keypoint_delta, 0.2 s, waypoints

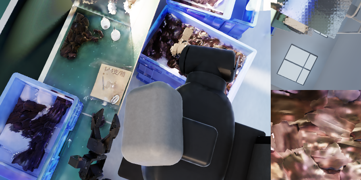R 278 1362 561, 16 94 30, 88 0 -47, 46. L -104 882 109, 29 -25 92, 83 -42 -37, 63. Camera 1084, 0 98 22, 100 0 0

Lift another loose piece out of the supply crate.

R498500500505500497495500502 L500500500496502502504499498
